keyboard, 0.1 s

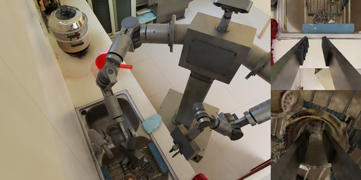R -29 1274 363, -3 96 -29, -72 18 67, 24. L 214 1128 386, -38 91 -18, -44 -1 90, 24. Base. Camera 1228, 0 80 59, 100 0 0

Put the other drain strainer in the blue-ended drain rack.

R> d1 f1 z36 L> x1
